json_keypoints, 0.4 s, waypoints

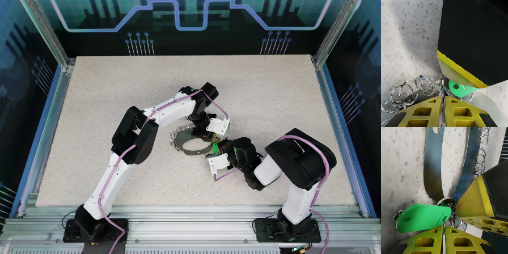R 308 -108 18, 72 45 -52, 46 25 85, 3. L 332 -79 25, -19 -42 -89, -92 40 1, 4. Camera -159 -2 953, 50 1 -86, 0 -100 -1
{"right": {"points": [221.4, -162.2, 81.0, 302.9, -111.0, 8.5, 313.5, -105.1, 28.2]}, "left": {"points": [355.2, -29.6, 131.2, 320.8, -74.7, 24.7, 343.1, -84.3, 24.4]}}

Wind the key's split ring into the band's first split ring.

{"right": {"points": [221.3, -162.5, 81.7, 302.0, -109.1, 9.9, 311.2, -104.0, 26.9]}, "left": {"points": [361.5, -11.1, 121.5, 322.5, -76.1, 27.9, 341.1, -84.3, 28.1]}}
